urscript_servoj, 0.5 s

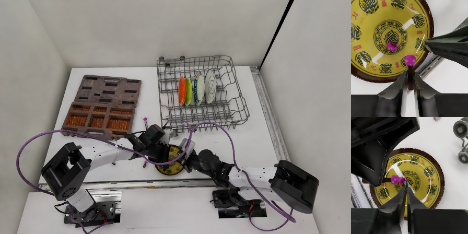R joints 53 61 6 35 0 0, 178 -68 74, 56 75 -35, 80 -60 0, 2. L joints -53 95 54 -20 18 -27, 158 -18 63, 3 -56 -83, -53 -71 46, 11. Camera -166 -9 984, 52 -7 -85, -10 -99 2
servoj([0.9335, 1.0691, 0.0967, 0.6029, 0.0058, 0.0052]) # right
rq_move(248) # right
servoj([-0.9280, 1.6638, 0.9423, -0.3406, 0.3181, -0.4651]) # left
rq_move(222) # left

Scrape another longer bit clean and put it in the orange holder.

servoj([1.0454, 1.0973, 0.0759, 0.6121, 0.0017, 0.0083]) # right
rq_move(255) # right
rq_move(255) # left
